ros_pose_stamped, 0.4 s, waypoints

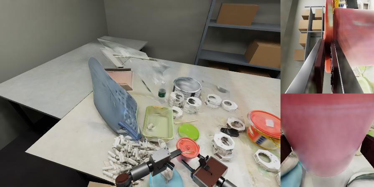R 407 -268 125, 78 58 -25, 59 -80 0, 83. L 402 -198 189, 43 -90 -1, 0 1 -100, 5. Base. Camera 57 -1 838, 78 0 -62, 1 -100 1
right_pose: {position: {x: 0.4068, y: -0.2678, z: 0.1250}, orientation: {x: -0.752, y: -0.247, z: -0.580, w: 0.192}}
right_gripper: {position: 0.0830}
left_pose: {position: {x: 0.4021, y: -0.1976, z: 0.1885}, orientation: {x: -0.155, y: 0.693, z: -0.686, w: 0.157}}
left_gripper: {position: 0.0051}
base: {forward: 0.0000, left: 0.0000, turn_left: 0.000}

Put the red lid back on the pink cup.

right_pose: {position: {x: 0.4082, y: -0.2674, z: 0.1246}, orientation: {x: -0.751, y: -0.247, z: -0.581, w: 0.191}}
right_gripper: {position: 0.0423}
left_pose: {position: {x: 0.4019, y: -0.1978, z: 0.1878}, orientation: {x: -0.155, y: 0.693, z: -0.686, w: 0.156}}
left_gripper: {position: 0.0216}
base: {forward: 0.0000, left: 0.0000, turn_left: 0.001}
